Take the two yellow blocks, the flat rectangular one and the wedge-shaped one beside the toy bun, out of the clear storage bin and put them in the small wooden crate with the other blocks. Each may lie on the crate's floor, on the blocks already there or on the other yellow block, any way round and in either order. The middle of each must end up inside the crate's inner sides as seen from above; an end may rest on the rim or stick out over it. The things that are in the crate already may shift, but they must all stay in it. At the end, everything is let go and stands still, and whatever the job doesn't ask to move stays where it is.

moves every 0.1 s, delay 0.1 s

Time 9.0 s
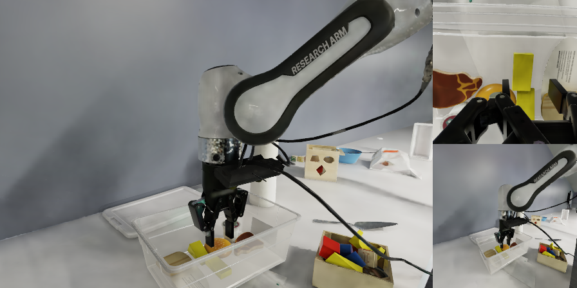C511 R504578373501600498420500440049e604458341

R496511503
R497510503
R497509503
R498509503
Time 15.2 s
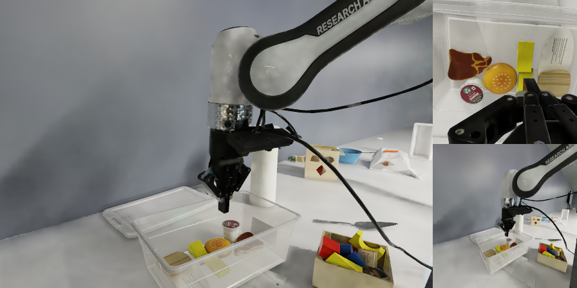C511 R508558376494600506424500436000e613453333

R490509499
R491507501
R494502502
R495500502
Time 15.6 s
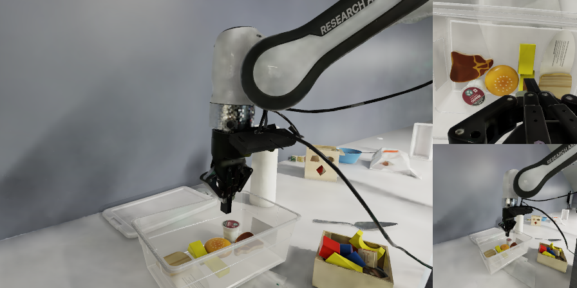C511 R507561376496600505423500436000e614453332

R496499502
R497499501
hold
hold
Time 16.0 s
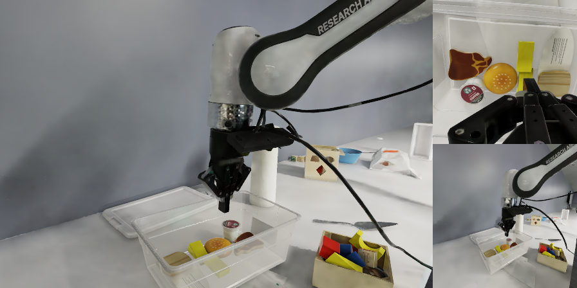C511 R506561376495600505423499436000e613453333

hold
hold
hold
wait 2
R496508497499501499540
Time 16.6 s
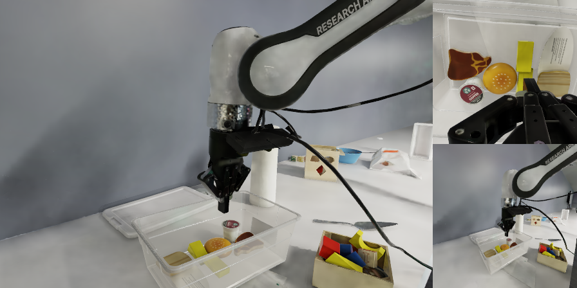C511 R505561376495600505423499436000e612453333

R492517494498501498540
R491530493497502497540
R491538494496502497536
R492538496496502497526
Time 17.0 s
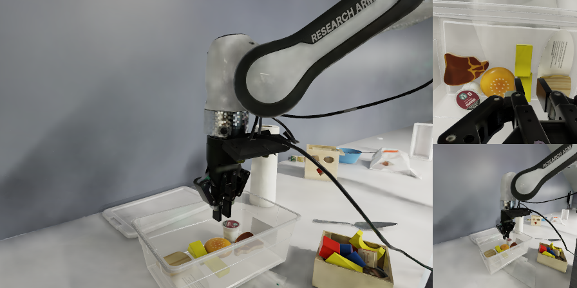C511 R505565375497600503422500437026e610454335

R493534498497502498517
R493527499498501499508
R494521499
R496516500
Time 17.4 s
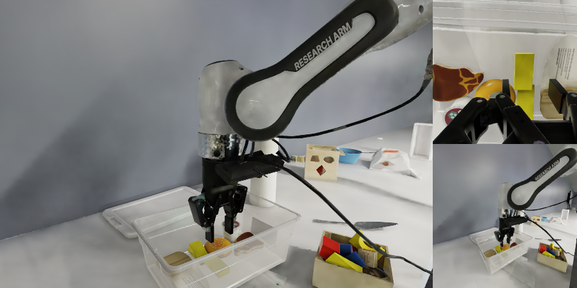C511 R504576374500600500421500438048e605457340

R497513500
R497511500
R498511500
R499511500
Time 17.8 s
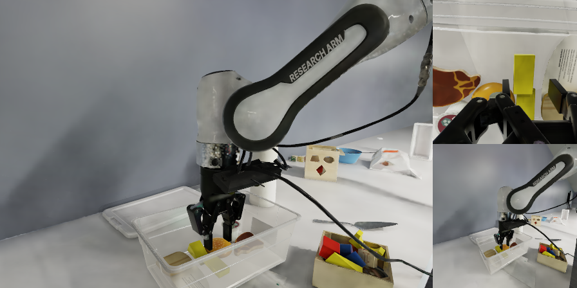C511 R503580374500600499421500438048e603459342

R499511499
R500509499
R500506499
R500504500
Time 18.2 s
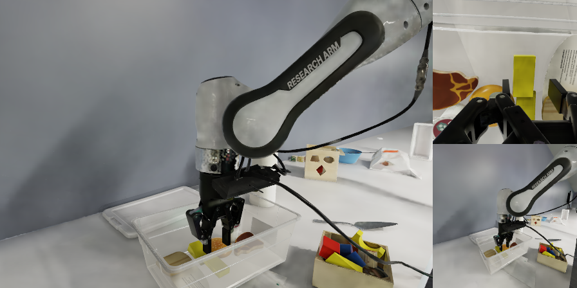C511 R503582374500600499421500438048e602459343

R501502500
hold
hold
R501501500
R502501500
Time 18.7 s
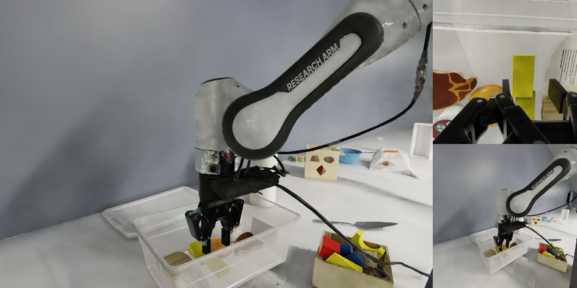C511 R502583374500600499421500438048e601459343

R503501500
R503501500
R502500500
R502499500
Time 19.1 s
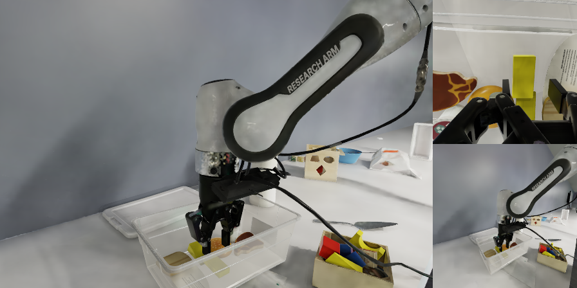C511 R502583374500600500421500438048e601459343

R501498500
R501498500
R501506500
R501512500500501500500
R501513499
R499516499
R498516500
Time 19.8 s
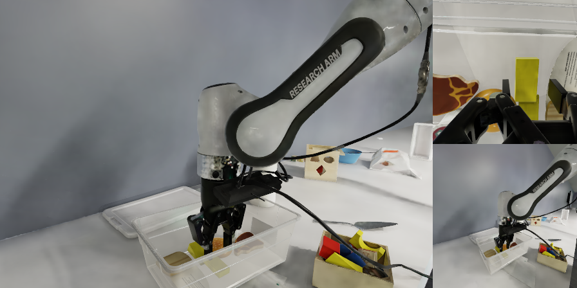C511 R503586374500600500421500439048e601460343

R497517500
R497516500
R496515500
R496515500
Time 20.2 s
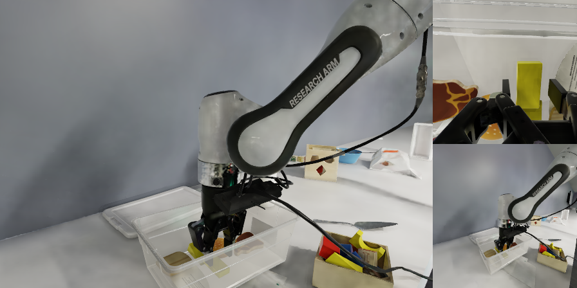C511 R504589374500600500421500439048e600461344

R496514500
R496512500
R497509501
R497506501
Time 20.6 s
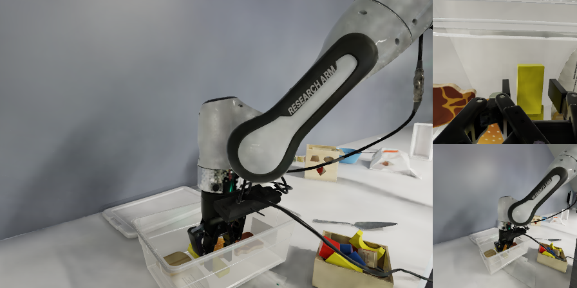C511 R503591374500600500421500439048e599461345

R497504501
R497504500
R497504500
R497504500
R497503501
R497502501
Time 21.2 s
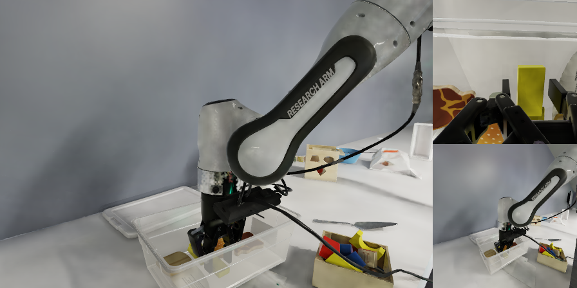C511 R503593374500600500421500439048e598462345

R497500501
R497499501
R498499501
hold
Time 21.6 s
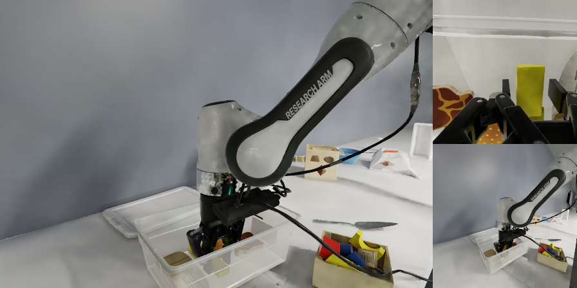C511 R503593374500600500421500439048e597462345

hold
hold
hold
R501500500500500499460
R501500500500500499460
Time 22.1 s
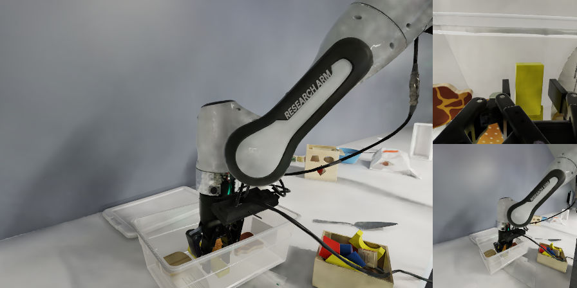C511 R502593374499600500421500439045e597462346

R501500500500500499460
R501499499500500499465
R501499499500500500472
R501499499500500500472
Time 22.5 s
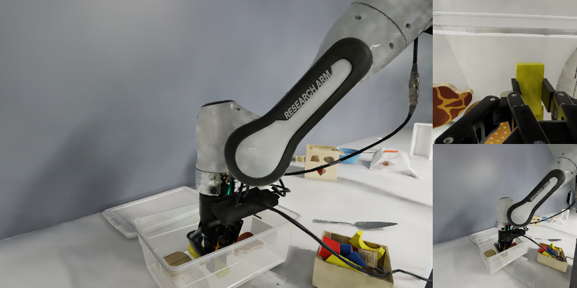C511 R502593374500600500421500439028e597462346

R501489500500500500472
R501479500
R501462500
R502447498
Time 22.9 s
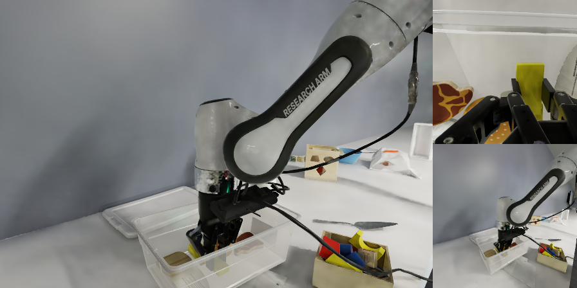C511 R502591375501600500421501439028e598462345

R505432496
R508423494
R520424494500493504490
R531428496501486506490
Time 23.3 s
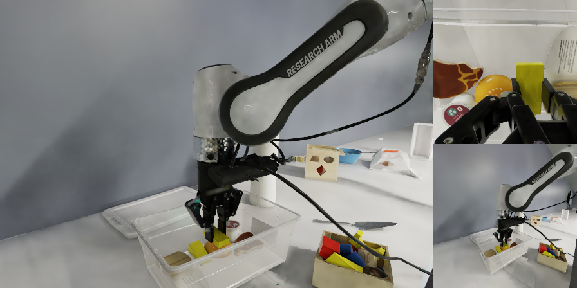C511 R502571376501600502420502440028e606457339

R544447498502483507490
R554465499503483507490
R559479500503483506490
R560489501503484507490
